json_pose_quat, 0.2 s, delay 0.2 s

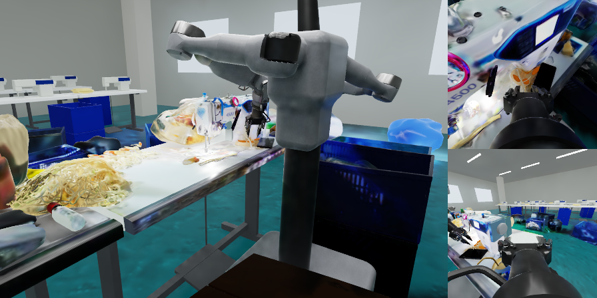R 302 -561 204, 83 49 -27, 50 -87 -2, 88. L 281 -131 55, 34 -32 -88, -69 -72 0, 40. Camera -383 1030 362, 56 -78 -27, -81 -58 0
{"right": {"position": [0.302, -0.561, 0.204], "rotation": [0.165, -0.770, -0.200, -0.583], "gripper": 0.088}, "left": {"position": [0.281, -0.131, 0.055], "rotation": [0.089, 0.900, -0.363, 0.226], "gripper": 0.040}}

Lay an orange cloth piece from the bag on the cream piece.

{"left": {"position": [0.287, -0.139, 0.051], "rotation": [0.084, 0.908, -0.340, 0.228]}}
